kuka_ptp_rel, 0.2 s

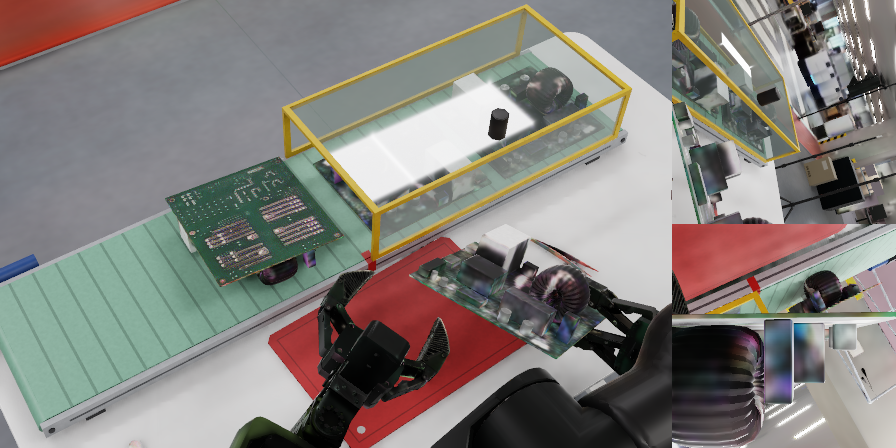R joints 20 -48 45 -120 38 16 -35, 341 -99 111, 92 40 -3, 22 -43 87, 24. L joints 4 66 -34 -116 23 -20 -8, 390 89 191, 54 -83 -14, -81 -47 -34, 93. Camera -175 512 1128, 57 -32 -76, -49 -87 0

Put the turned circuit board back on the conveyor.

R: PTP_REL {A1 -1.11, A2 0.72, A3 3.71, A4 -0.09, A5 14.66, A6 11.36, A7 4.45}
R: GRIP(0.0)
